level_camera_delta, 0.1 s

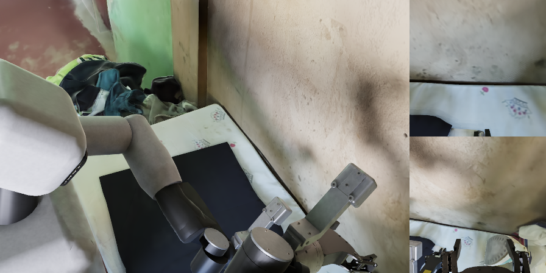R 238 669 412, 66 59 47, 58 0 -81, 70. L 200 1007 578, 73 61 31, 46 -10 -88, 9. Camera 1048, 0 72 70, 100 0 0

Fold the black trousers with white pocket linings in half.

L500499499499500499491
